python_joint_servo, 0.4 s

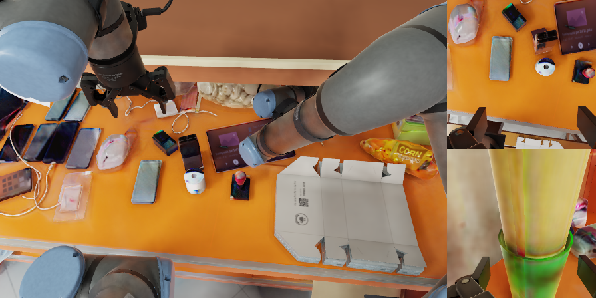R joints -48 -132 -106 -31 18 88, 701 -231 83, 64 -71 -31, -74 -67 0, 87. L joints -87 -54 -114 -92 91 -8, 284 226 358, 16 3 -99, 17 -99 0, 88. Camera -111 3 769, 61 10 -79, 11 -99 -5
right.servo_j([-0.841, -2.303, -1.846, -0.544, 0.311, 1.538])
right.gripper.move(0.087)
left.servo_j([-1.524, -0.949, -1.990, -1.603, 1.595, -0.135])
left.gripper.move(0.088)

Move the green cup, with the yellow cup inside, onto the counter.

right.servo_j([-0.869, -2.332, -1.830, -0.451, 0.316, 1.447])
right.gripper.move(0.047)
